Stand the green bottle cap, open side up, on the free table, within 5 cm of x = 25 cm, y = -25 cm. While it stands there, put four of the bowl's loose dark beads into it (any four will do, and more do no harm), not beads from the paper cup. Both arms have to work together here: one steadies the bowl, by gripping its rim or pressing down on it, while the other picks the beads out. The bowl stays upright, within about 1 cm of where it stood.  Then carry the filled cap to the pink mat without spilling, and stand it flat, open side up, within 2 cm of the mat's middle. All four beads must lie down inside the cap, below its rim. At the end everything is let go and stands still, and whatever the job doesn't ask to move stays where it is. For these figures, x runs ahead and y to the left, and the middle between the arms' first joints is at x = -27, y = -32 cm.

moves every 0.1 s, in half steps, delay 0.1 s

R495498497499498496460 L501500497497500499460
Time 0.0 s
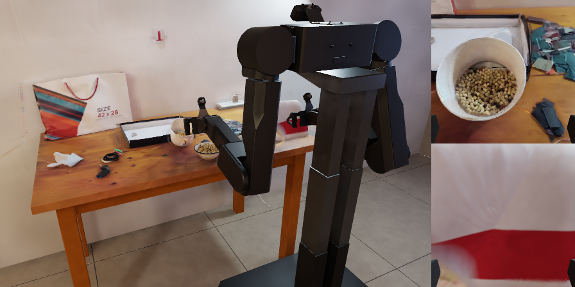C524 R592628602463537585592500540099e651620496 L479624571461534586592503540099e518624456

R487498493496494495460 L504502499493502498460
R471488488495488489469 L505498496489504497460
R457482484490482482489 L506494494484506497460
R445468484491476478500 L506488494477508494468
R442462482492472475500 L509484495473510494484
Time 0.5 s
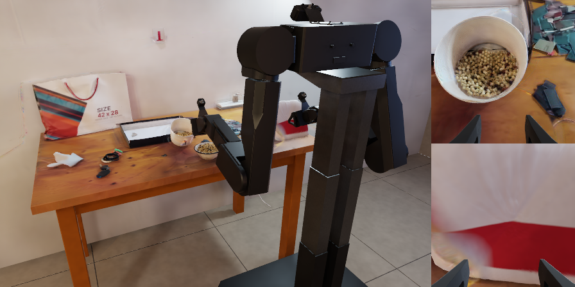C524 R586627598461550577587492549053e650621500 L480628567466551579593504538018e516623457

R439462479492472475500 L507478496474512496500
R441464479492472473500 L511482495471512494500
R439466479490472476500 L511484495469512493500
R442464480490472476500 L514482498470512492500
R443470484490472476500 L511484496471512494500
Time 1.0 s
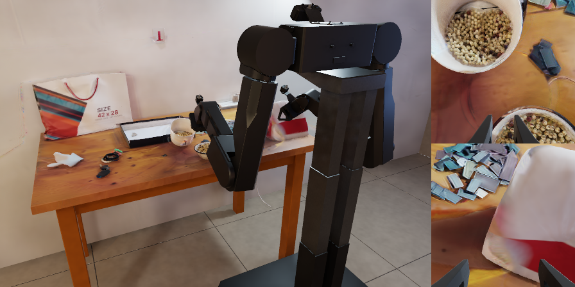C524 R572621591460569560569480569053e645623517 L482627563477576561596506529016e506621462

R440472487490472476500 L513488494470512492500
R444480494490474474500 L511490495470512492500
R441488499488474474500 L509490495469512493500e333420516
R444498507485474473500 L509494495467512494500e252350518
R453504519489470466500e564298819 L483504474457520509500
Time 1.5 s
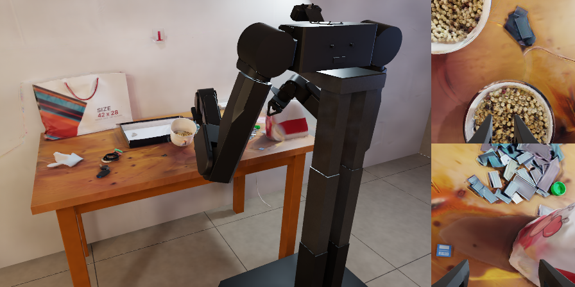C524 R557615588460581543550480584053e637618540 L487625562493590543598497521016e490613469

R482520543495468451500e525304756 L493502479461518504500
R477528547491470452500e469346664 L517506488463514495500e407374571
R469530556490476461500 L505506488468512499500e435396562
R471534555487480466500 L484500490476508503500
R467536563486482469500e435428554 L495506491483504499500
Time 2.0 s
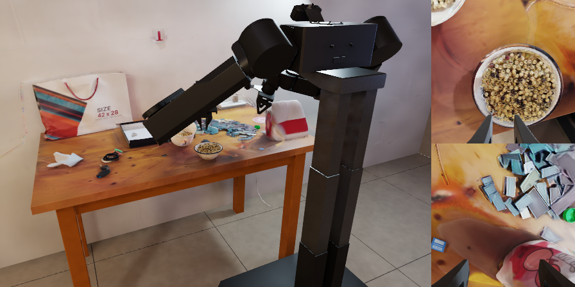C524 R548617596476594526519478596053e638584587 L487624557499599515600500509016e454580481

R464528568486480469500e427416554 L498508494488502502500
R485514561497490478500 L495504497494500500500e484464517
R492524555494494481500 L492500500e483462514
R494538548487484477500e446442523 L487502498
R491530557489490478500e439432527 L496502499
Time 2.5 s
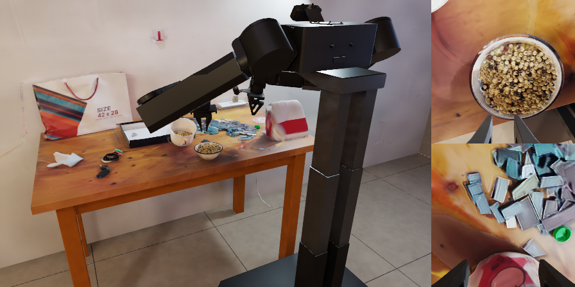C524 R542623607491599513498487599053e626571595 L488625556500600508600499508016e451572485

R503514579500492479500 L497504499
R512528572494492481500 Le488464516
R514540567492494480500 Le485456519
R512528551493498485500e445458505 L487494500500502506500
R509512550496500489500e449454503
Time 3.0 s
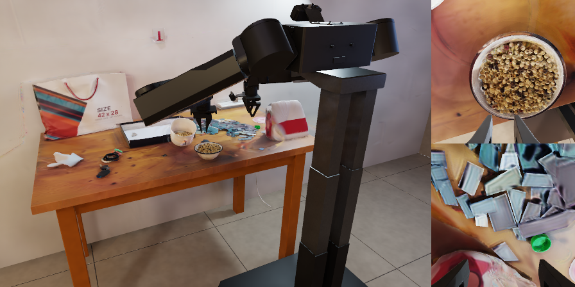C524 R542629621504600506485495599053e613560598 L487625556499600507600500508016e449567487

R515508550502496487500
R509516541499500490500 Le489458520
R509518529497498490500 L501502497e488454521
R507510529500500492500 L491494499
R506502527
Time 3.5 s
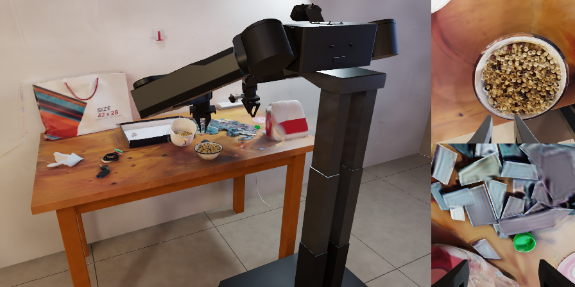C524 R544633630511599503479499598053e602554598 L486625556499600507600501508016e448562489

R506500519 L506502498
R504502513501500496500e474484496 L506502498e495468516
R502504514501496496500e464482492 L505504496e493464519
R502500520502498493500 L494494500
R504502520500500494500 L496498501
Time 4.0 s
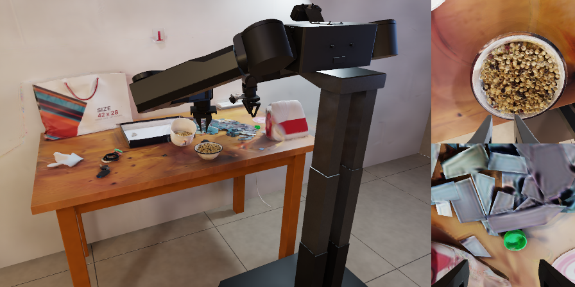C524 R545634633512599503478500598053e597552597 L487625556499600507600500507016e448559491

R504504513
R503500510
R501498504
hold
hold
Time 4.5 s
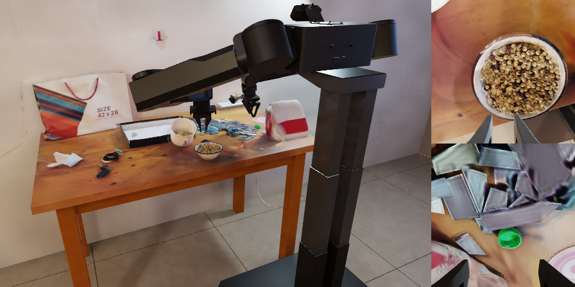C524 R545634635514599503479500598053e593552596 L487625556499600507600500508016e447558491

hold
hold
hold
hold
hold
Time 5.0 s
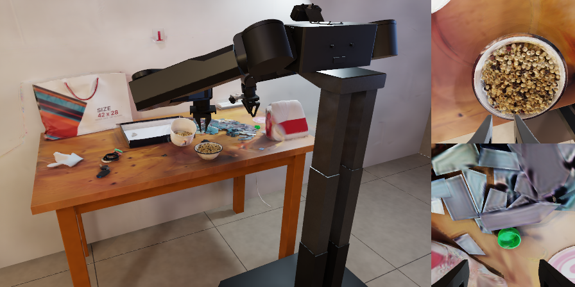C524 R545634635514599503478500598053e593552596 L487625556499600507600500508016e447558491

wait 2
R504504501501498502492
R507508502501498502492
R521522508501494504500
R531534511502492508500
R548544514500494508500
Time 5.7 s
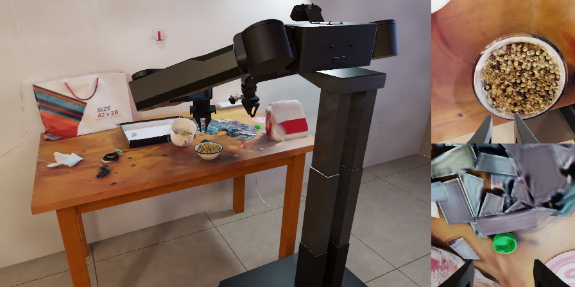C524 R545636636509599506473497596045e594552596 L487625556499600507600500508016e447558491

R557550514500494506500
R547546504499496503500
R532542496
R520538496498498501500
R521538500
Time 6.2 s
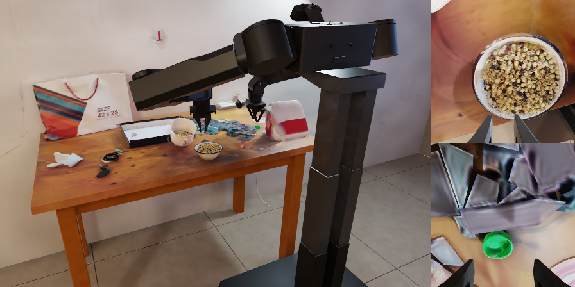C524 R551644639504600508469494595045e597554597 L487625556499600507600500508016e447558491

R518528497
R506524494
R500524492
R504526492
R508528491
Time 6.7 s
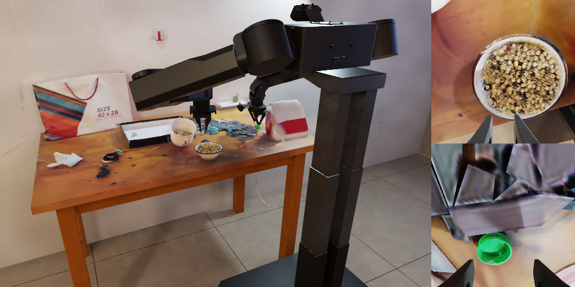C524 R553647640504600508470494595045e595556596 L487625556499600507600500508016e447558491

R511528495
R508522493
R506520492
R504520492
R506518492498500501480
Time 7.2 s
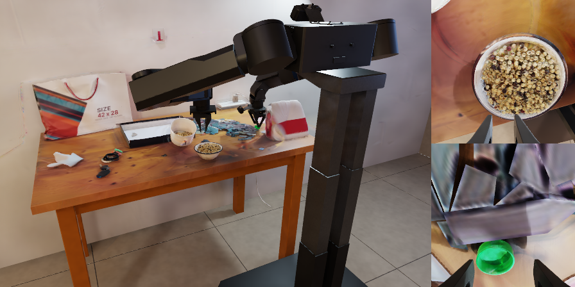C524 R553650640505600508470494595045e592557594 L487625556499600507600500508016e447558491

R505514490498500501480e506510498
R508512491497500499490
R511512495
R510510497
R510510497
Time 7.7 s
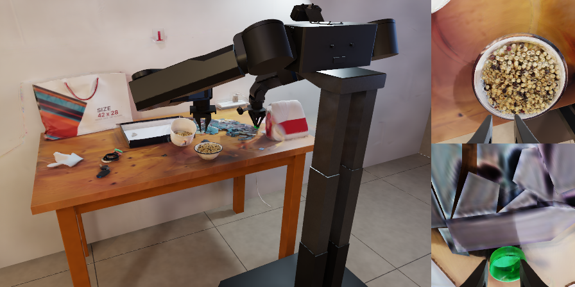C524 R552651639504600508469494595024e591557594 L487625556499600507600500508016e447558491

R506510494
R506510494
R506508494
R507508496
R507508496
R508508498
R505508496
R507508496
R505508496
R505508496
R505508496
R505508496
R507508496
R503502497
R502496499
R501488502498502501500
R497480503498504501500
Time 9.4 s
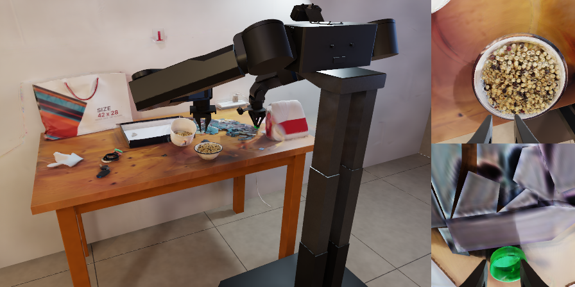C524 R553651639505600507470495595025e592557594 L487625556499600507600500508016e447558491

R494478506499510503500
R488476510500516506500
R487476510500522508515
R489476512500526506515
R490480509500530506509
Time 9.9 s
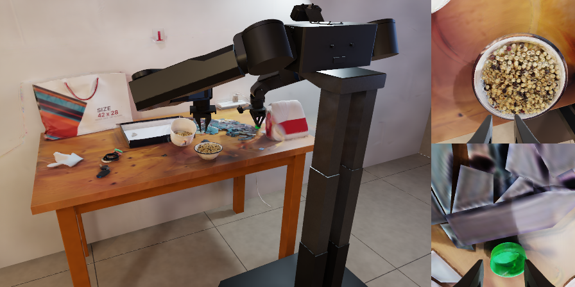C524 R554650639507600504483497598034e595558595 L487625556499600507600500508016e447558491

R488482508500534508500
R489480505499528509500
R490480507499524509500
R485478511500520508500
R484478509500516506500
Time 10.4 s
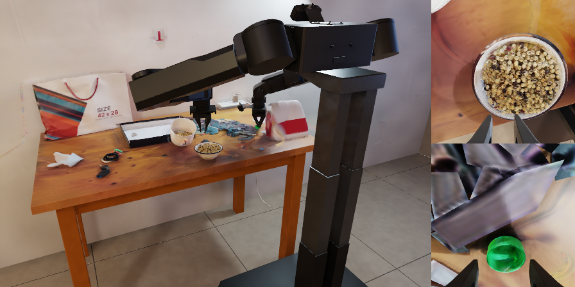C524 R555650639506600502510498599039e601561596 L487625556499600507600500508016e447558491

R486478509502512506500
R487478510502508506500
R488480508
R487480510
R487478510
